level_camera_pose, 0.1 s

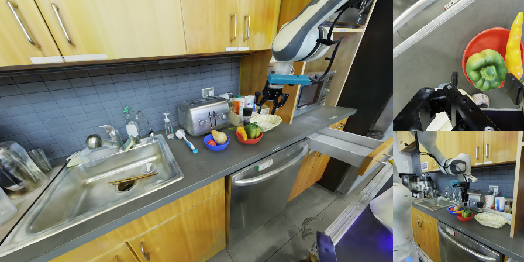R 323 219 594, -14 99 4, -98 -14 16, 60. Camera 538, -5 43 90, 99 11 0
R581555398486599504402486516060

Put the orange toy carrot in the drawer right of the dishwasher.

R562555396496600499401496512060
